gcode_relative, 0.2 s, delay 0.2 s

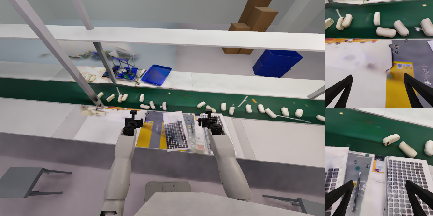R 593 -286 188, 78 -7 -62, 3 -99 14, 89. L 592 284 182, 78 6 -62, -2 -99 -12, 89. Base. Camera 162 59 918, 60 0 -80, 0 -100 0

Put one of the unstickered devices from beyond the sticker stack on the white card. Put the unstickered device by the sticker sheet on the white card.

T1 G91 G1 X0.0 Y0.0 Z0.0 A0.0 B0.0 C0.0 S90.0
M100 (base) 9.3 -3.0 0.4
